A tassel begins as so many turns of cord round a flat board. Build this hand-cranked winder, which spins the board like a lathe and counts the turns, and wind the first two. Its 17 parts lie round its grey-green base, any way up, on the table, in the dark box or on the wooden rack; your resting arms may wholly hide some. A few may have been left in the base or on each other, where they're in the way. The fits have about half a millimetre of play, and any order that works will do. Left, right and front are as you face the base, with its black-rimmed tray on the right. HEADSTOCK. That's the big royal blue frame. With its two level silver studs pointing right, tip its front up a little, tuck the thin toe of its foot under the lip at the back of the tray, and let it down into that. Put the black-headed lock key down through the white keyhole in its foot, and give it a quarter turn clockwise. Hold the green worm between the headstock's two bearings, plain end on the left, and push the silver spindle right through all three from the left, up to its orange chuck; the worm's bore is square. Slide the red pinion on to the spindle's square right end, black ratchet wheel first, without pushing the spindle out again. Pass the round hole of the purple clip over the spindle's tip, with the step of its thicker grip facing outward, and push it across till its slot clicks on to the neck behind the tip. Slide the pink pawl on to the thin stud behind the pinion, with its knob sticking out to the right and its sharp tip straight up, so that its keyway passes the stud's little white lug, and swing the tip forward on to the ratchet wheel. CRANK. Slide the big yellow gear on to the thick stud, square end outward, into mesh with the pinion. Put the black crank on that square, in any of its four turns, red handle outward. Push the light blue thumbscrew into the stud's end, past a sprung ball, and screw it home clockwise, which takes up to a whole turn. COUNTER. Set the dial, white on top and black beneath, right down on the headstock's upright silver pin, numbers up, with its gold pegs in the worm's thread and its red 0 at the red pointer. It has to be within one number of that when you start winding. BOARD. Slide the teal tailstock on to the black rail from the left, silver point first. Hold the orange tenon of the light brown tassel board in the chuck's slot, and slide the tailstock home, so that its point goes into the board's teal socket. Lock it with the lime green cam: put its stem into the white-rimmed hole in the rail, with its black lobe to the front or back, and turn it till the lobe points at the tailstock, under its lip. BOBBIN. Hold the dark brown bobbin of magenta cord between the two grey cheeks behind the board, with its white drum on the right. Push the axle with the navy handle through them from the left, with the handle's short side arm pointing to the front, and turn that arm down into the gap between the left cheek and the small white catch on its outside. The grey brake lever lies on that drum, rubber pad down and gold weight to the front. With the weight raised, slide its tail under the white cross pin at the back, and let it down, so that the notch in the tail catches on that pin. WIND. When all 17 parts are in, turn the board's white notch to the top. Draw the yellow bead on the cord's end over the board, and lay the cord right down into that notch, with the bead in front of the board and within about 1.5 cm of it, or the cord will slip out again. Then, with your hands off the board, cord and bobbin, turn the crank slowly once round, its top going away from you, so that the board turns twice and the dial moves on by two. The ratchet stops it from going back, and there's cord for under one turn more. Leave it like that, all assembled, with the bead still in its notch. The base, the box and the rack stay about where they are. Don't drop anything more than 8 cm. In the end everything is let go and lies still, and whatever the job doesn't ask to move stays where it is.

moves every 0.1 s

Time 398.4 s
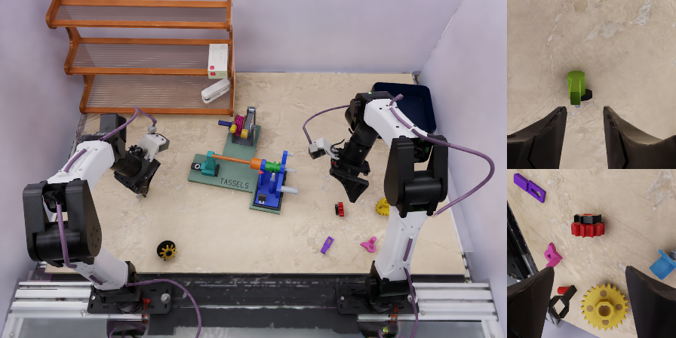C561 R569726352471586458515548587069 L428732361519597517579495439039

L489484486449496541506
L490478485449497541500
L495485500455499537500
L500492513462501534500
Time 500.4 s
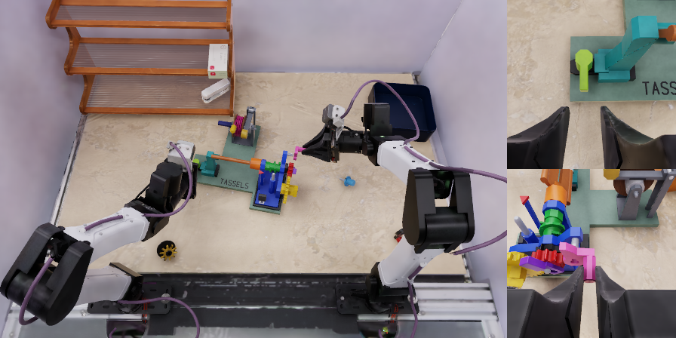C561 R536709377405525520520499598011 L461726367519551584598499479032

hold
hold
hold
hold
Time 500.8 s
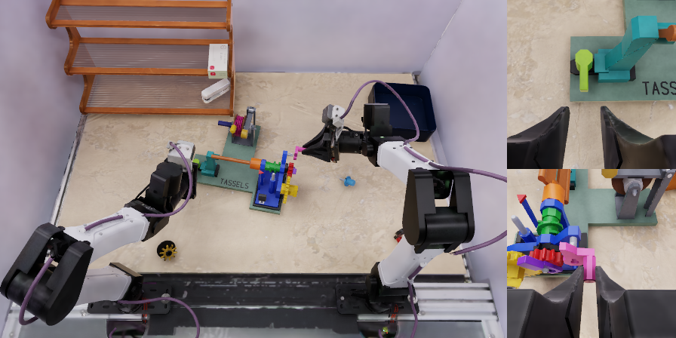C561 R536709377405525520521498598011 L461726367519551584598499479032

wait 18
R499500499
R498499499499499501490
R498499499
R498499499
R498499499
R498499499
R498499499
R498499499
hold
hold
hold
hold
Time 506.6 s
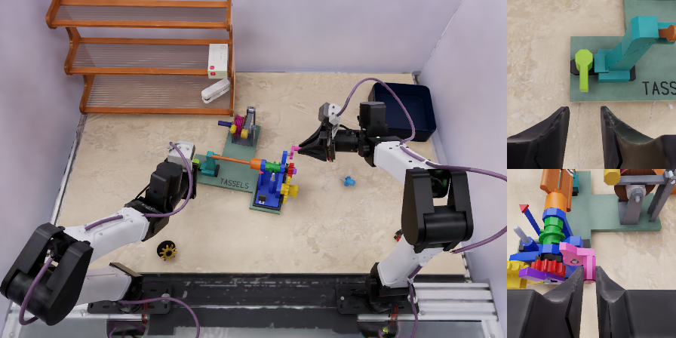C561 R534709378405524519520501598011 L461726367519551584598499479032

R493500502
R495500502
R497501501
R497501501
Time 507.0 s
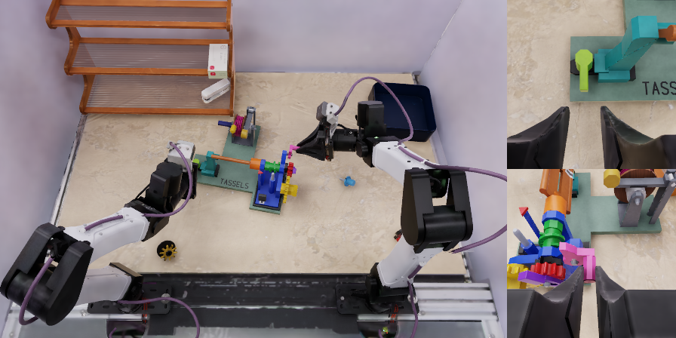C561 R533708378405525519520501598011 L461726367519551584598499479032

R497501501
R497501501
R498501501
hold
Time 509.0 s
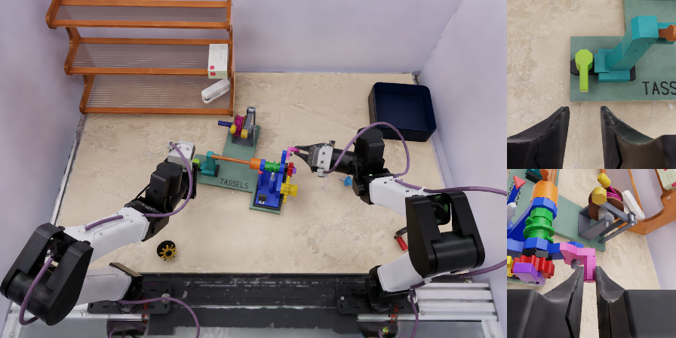C561 R531707375408518534514434573011 L461726367519551584598499479032

R499488500535501493490
R499488499535502494490
R499487498535502494490
R499487498535502494490
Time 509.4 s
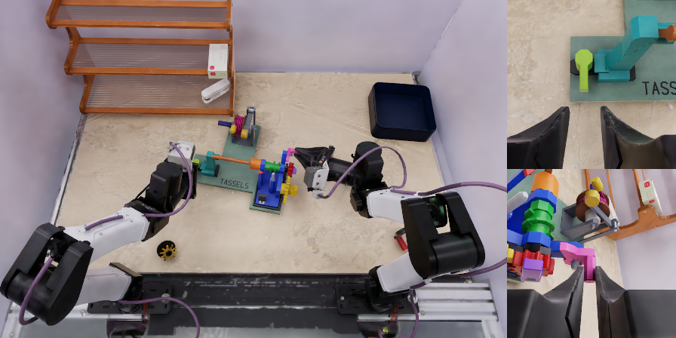C561 R531707373409513539510415552011 L461726367519551584598499479032

R499486499536501495490
R498486499537500495490
R498495497530500495490
R498503495524500495490
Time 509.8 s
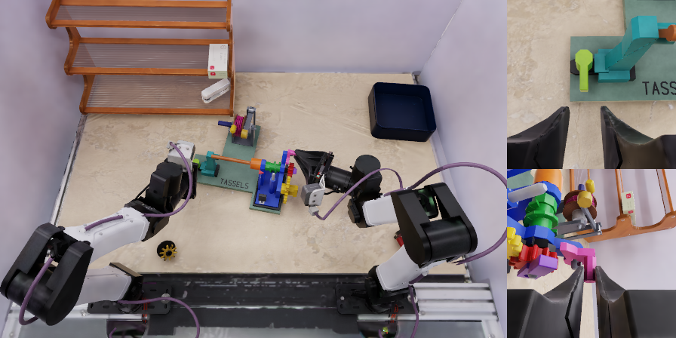C561 R531708372409507542505404528011 L461726367519551584598499479032

R498502496516500496490
R498501498510500497490
R498500499505500498490
hold
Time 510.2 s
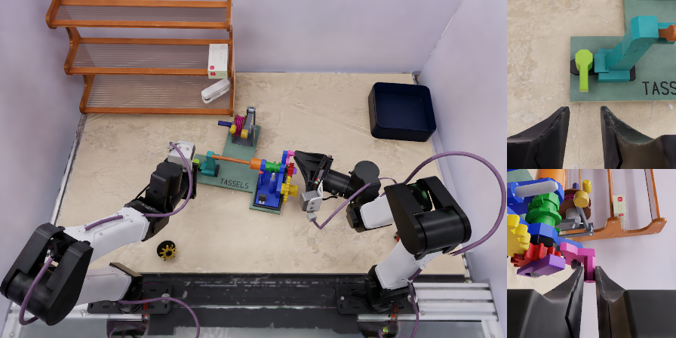C561 R530708371410505543503402519011 L461726367519551584598499479032

hold
hold
R500501500500500500490
R501500499498500500490
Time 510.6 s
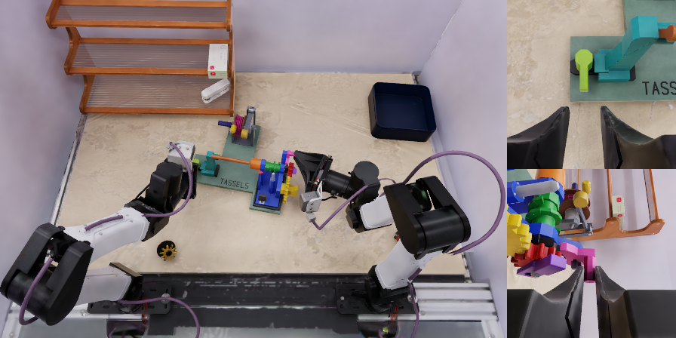C561 R530708371410505543502401517011 L461726367519551584598499479032

R501501499498500500516
R501501499498500500516
R501501499498500500515
hold
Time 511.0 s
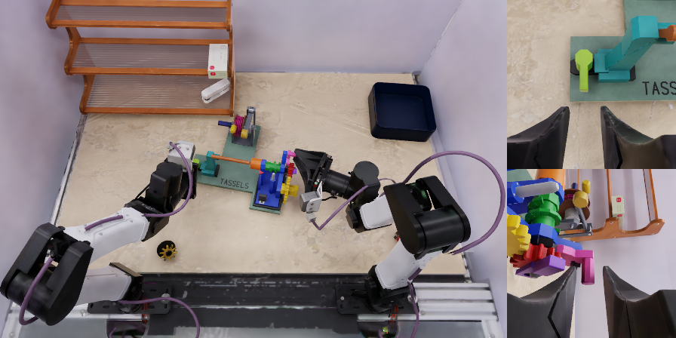C561 R530708371410505543502401517026 L461726367519551584598499479032

hold
hold
hold
R506501495
R511502490497498500500
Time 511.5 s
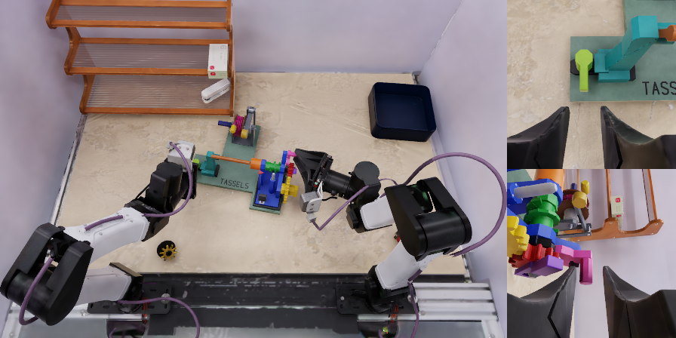C561 R531708370410505542502401517026 L461726367519551584598499479032

R510502491498498500500
R512502493
R511502495
R513503495
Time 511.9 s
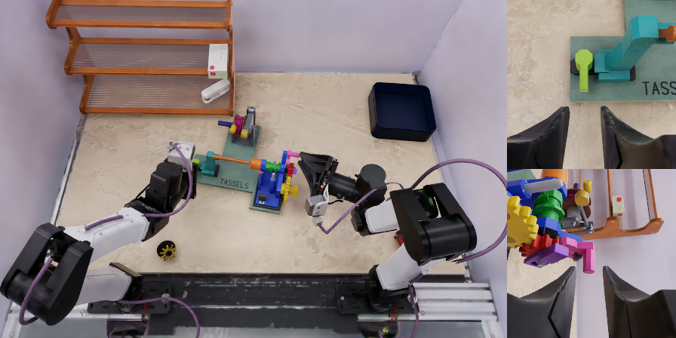C561 R534708368409505542502402518026 L461726367519551584598499479032

R512501495499500500500
R510500495
R509501495
R510502497
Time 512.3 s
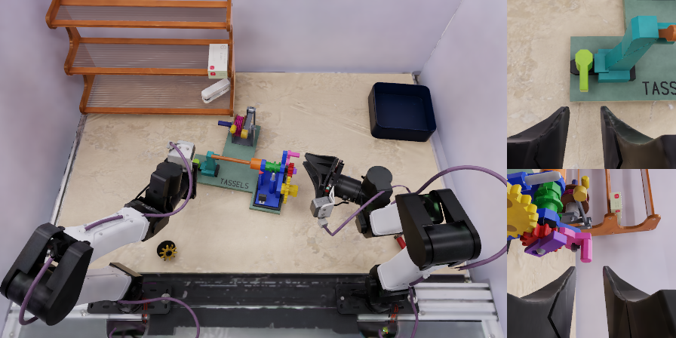C561 R537707367410505542503402517026 L461726367519551584598499479032

R510503497
R507504497
R503504497
R501503498
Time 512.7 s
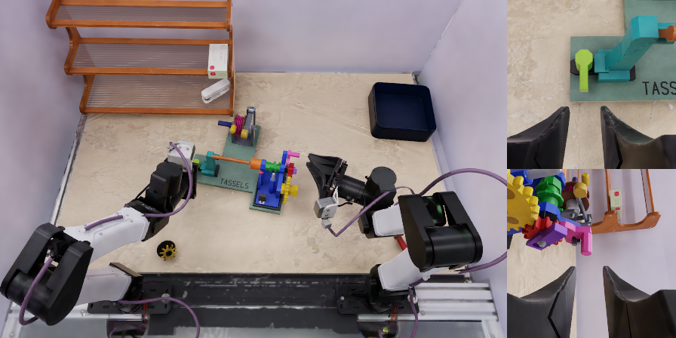C561 R539707366410505542503402518026 L461726367519551584598499479032

R501503499
R501503499
R502503500
R502503500
R502502500
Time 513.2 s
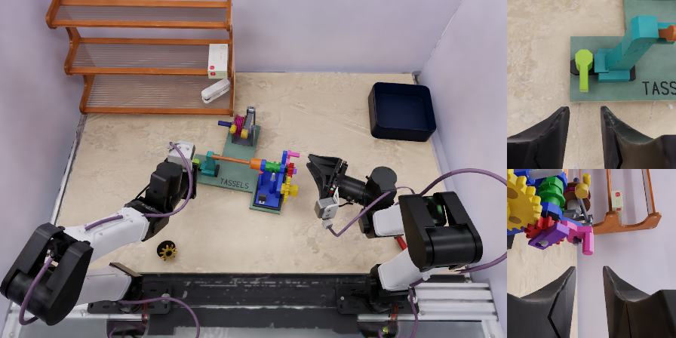C561 R539707366409505542503402518026 L461726367519551584598499479032

hold
hold
hold
hold
R519514486481511505506
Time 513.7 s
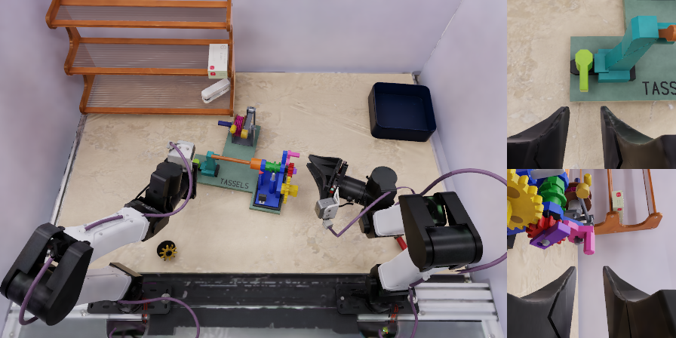C561 R539708366409506542503402520027 L461726367519551584598499479032

R539527471462522511507
R555533458452530514511
R560532455450534515507
R556533454448532518511
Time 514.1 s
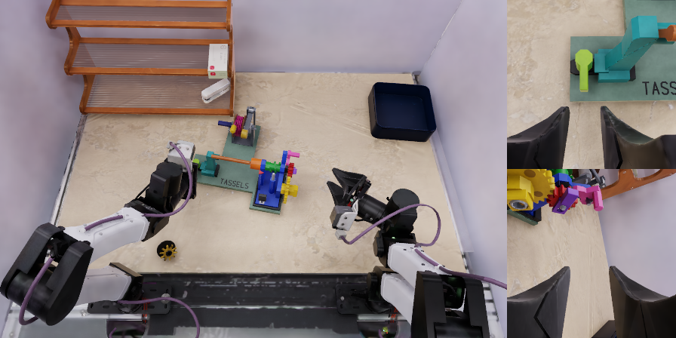C561 R555708355422509562520410539039 L461726367519551584598499479032

R551541448442530522507
R554546444441531522511
R558540439443533521507
R562522437446536522511
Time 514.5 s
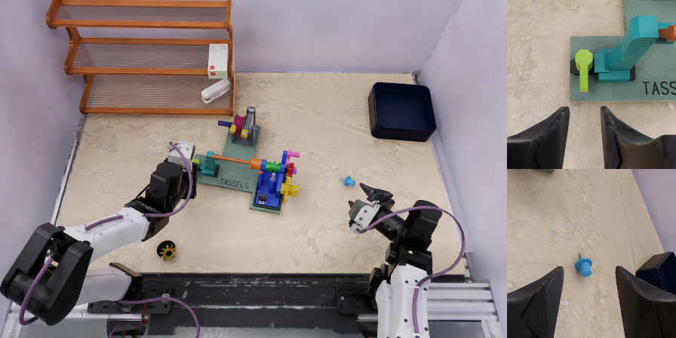C561 R572716347441527576544432558051 L461726367519551584598499479032

R563511434448538524507
R567513428446540524511
R570515423444542525507
R565510427449540527511
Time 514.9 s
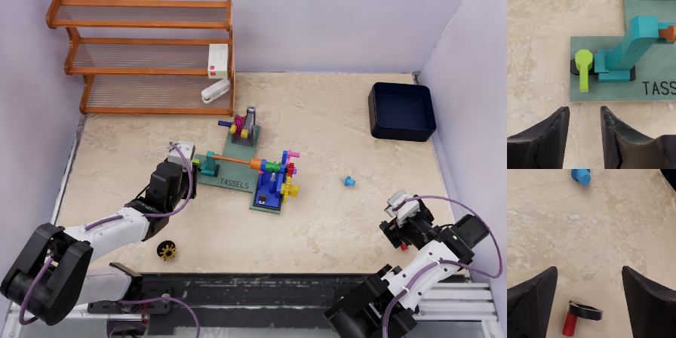C561 R598720333471553580580467550064 L461726367519551584598499479032

R554508435456534527507
R516506460473514519505
R498501478484505511500
R493499489491501506500
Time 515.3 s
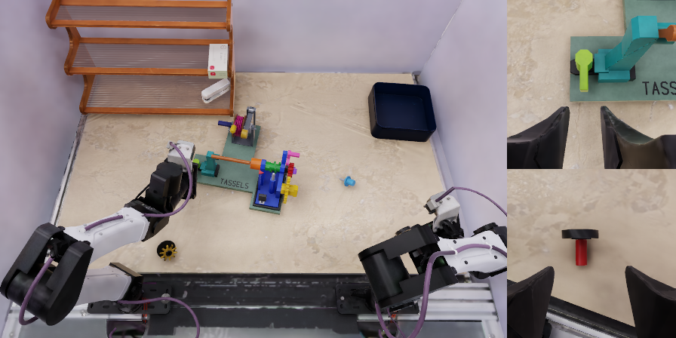C561 R607722321476569569592495538069 L461726367519551584598499479032

R494497494495500505500
R496496497496500503500
R497495498497500503500
R498496499
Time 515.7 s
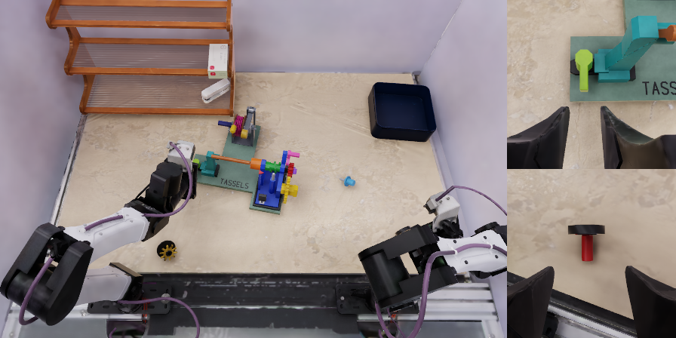C561 R607722320475570567593497538069 L461726367519551584598499479032

R499498499
hold
hold
hold
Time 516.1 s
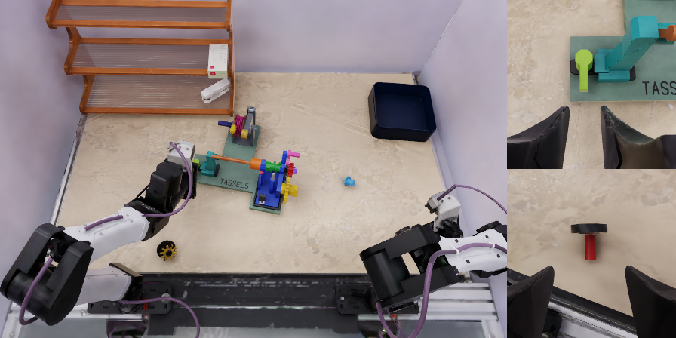C561 R606722319474571566593500537069 L461726367519551584598499479032

hold
hold
R503508510499502497495
R505515517497504495495
R507519520497505493500
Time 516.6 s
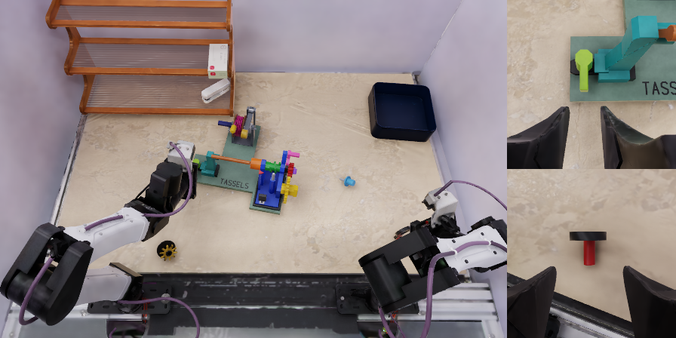C561 R606723322474572564592500539065 L461726367519551584598499479032

R504521517497505495500
R504519513499505497500
R502518511500503498500
R500516509
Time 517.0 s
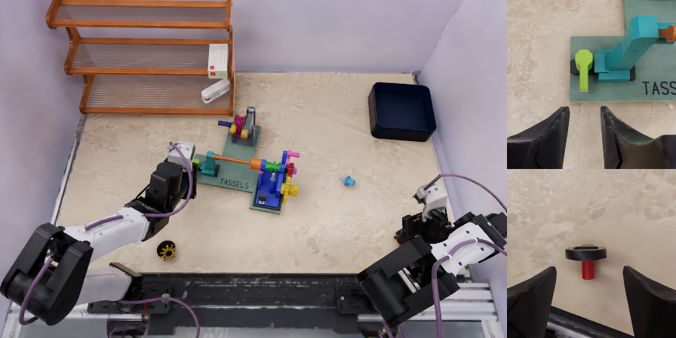C561 R604727326475574562593500537065 L461726367519551584598499479032

R500513508
R499511506501500498500
R499510505
R497511504501499498500
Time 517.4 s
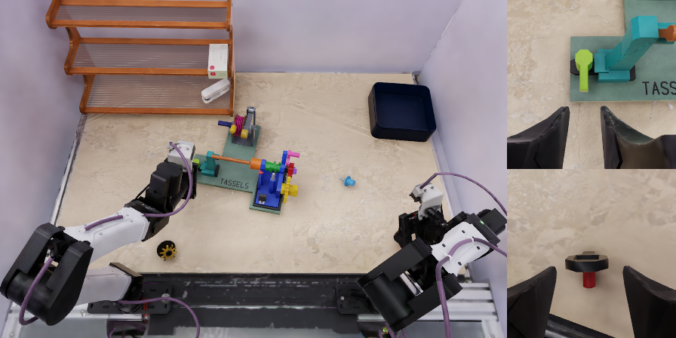C561 R603729327475574562593501537065 L461726367519551584598499479032

R495512504
R497510503500499498500
R500508503
R502506502
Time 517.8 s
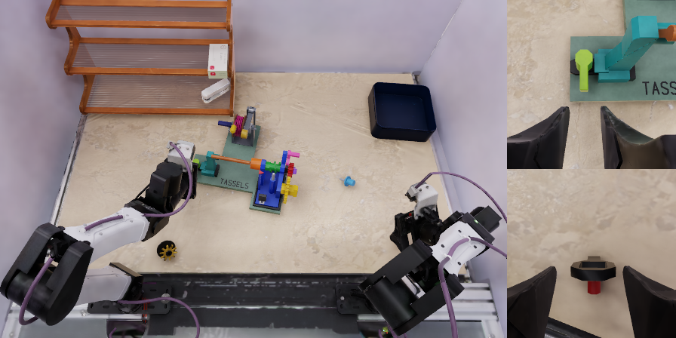C561 R602731328473575561592502538065 L461726367519551584598499479032

R502505501
R502505501
R502505501
R501505501
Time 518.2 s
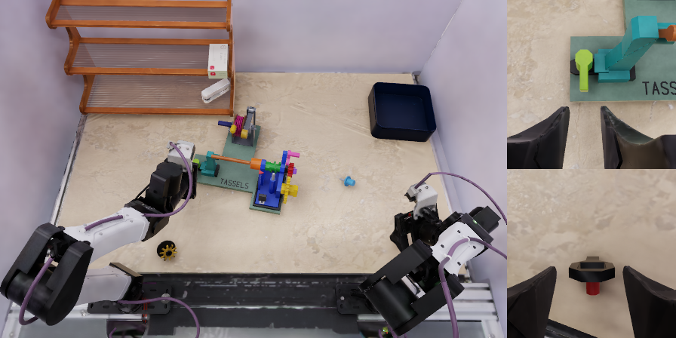C561 R602732328474575561593501538065 L461726367519551584598499479032

R501503501
hold
hold
hold
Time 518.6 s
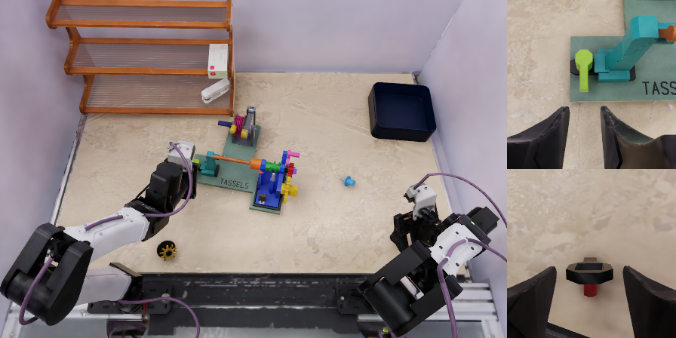C561 R602732329475575562592499538065 L461726367519551584598499479032

hold
hold
hold
R499500499500500501460
R499500499500500501460
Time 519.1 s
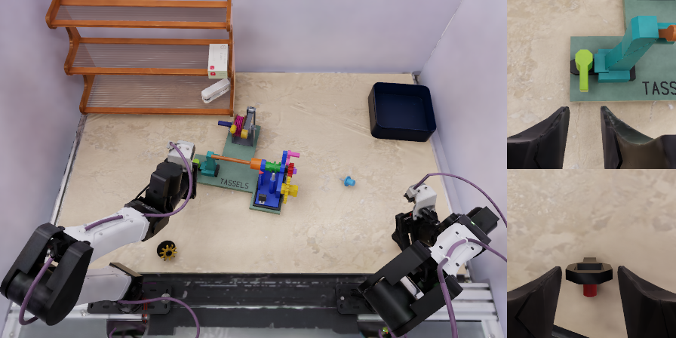C561 R602732329476575562592499538047 L461726367519551584598499479032

R499500499500500501460
R499500499500500501462
R499500499500500501462
R499500499500500501462
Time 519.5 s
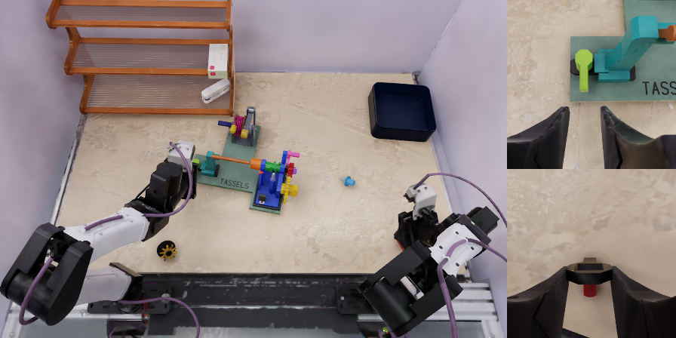C561 R602732329476575562592499538039 L461726367519551584598499479032

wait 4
R494489497499499503490
R490479494497499505490
R489462500501497501490
R493448509508495494490
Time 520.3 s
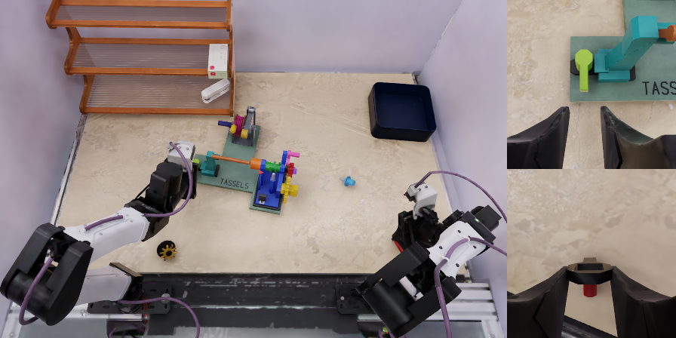C561 R600728327473575560592503539039 L461726367519551584598499479032

R483450519516491487490
R469458524520487485490
R459467527522485485490
R459474527522486485490
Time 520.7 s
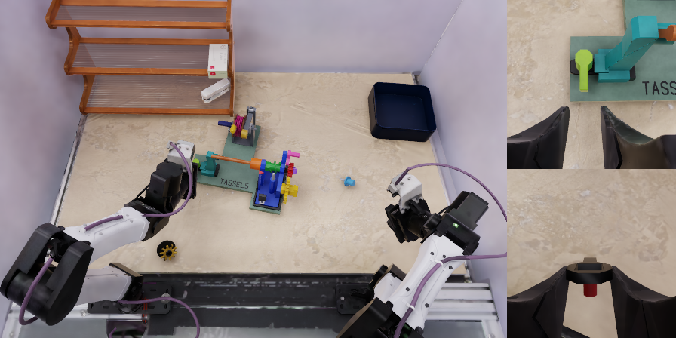C561 R590715333474568569582478553039 L461726367519551584598499479032

R466475529523488483490
R473473532524490479490
R473469534526491480490
R471465535529491481490
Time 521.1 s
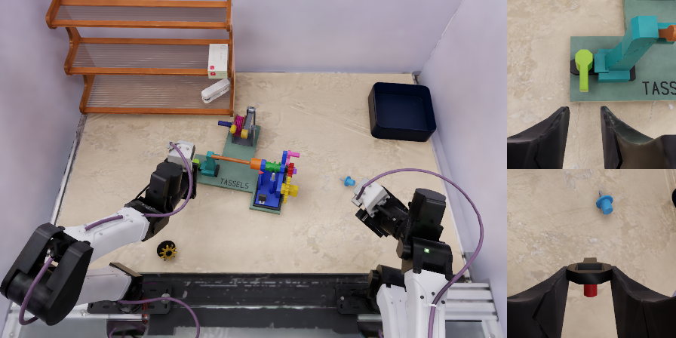C561 R575711338466559573560453565039 L461726367519551584598499479032

R467462536530490484490
R464460536531490486490
R461458536532489487490
R458457536534487487490
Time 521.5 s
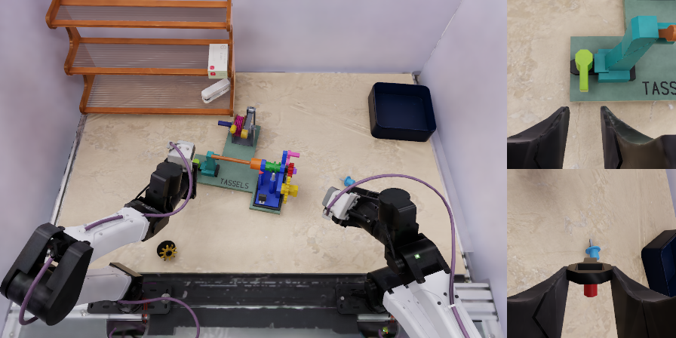C561 R559706343455550574535433566039 L461726367519551584598499479032

R460473537536489490490
R461487538538491494490
R468516532532494497490
R471532527526495498490
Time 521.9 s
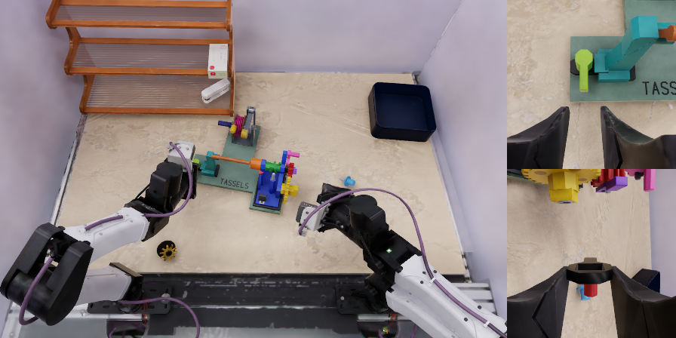C561 R548719348449545573513420559039 L461726367519551584598499479032

R470521523519497499490
R464506521516499500490
R468484520517500505490
R479465521518503509490
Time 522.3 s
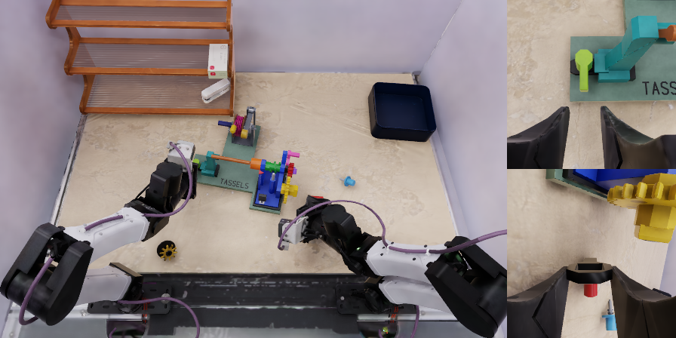C561 R540735348449552568498420560039 L461726367519551584598499479032

R490456521517506513490
R494462518514506511490
R496467516512506510490
R497470514510505509490
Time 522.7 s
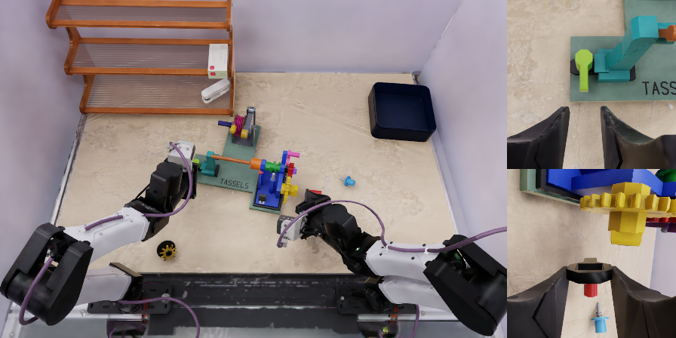C561 R539731351448546572502416555039 L461726367519551584598499479032

R496473512509504508490
R496478509507503507490
R496483507505502505490
R496489505503501504490
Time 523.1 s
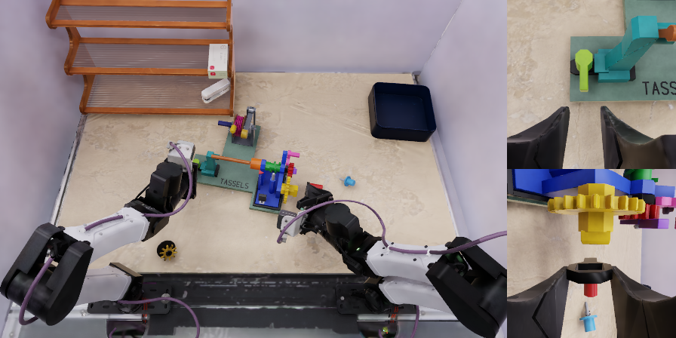C561 R539726353449539577508413549039 L461726367519551584598499479032

R496494502
R497498500
R499502499
R499503498
